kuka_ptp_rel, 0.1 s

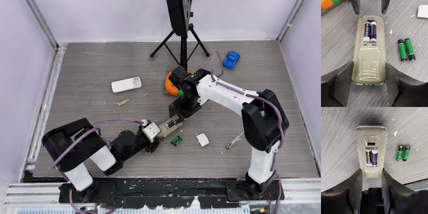R joints 39 107 82 -56 -4 91, 266 -28 84, 6 15 -99, -78 -61 -14, 31. L joints -51 97 8 73 -1 9, 221 41 45, 61 -74 -26, -79 -60 -14, 49. Camera -177 12 958, 49 2 -87, -1 -100 -3

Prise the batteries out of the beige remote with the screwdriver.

R: PTP_REL {A1 -0.01, A2 -0.04, A3 -0.03, A4 -0.03, A5 -0.02, A6 -0.05}
R: GRIP(32.1)
L: GRIP(30.1)
